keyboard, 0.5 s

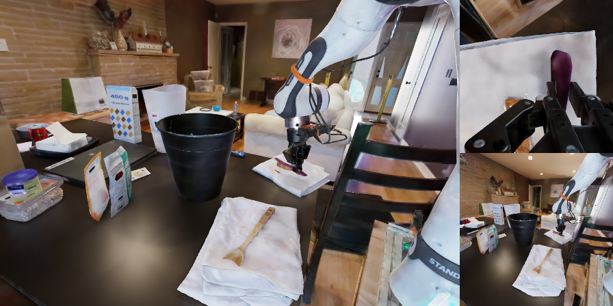R 287 403 791, 14 98 -14, -84 4 -54, 22. Camera 487, 2 40 92, 100 -4 0

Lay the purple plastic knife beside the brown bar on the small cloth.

> d46 f11 w51 k1 q3 j1 x21
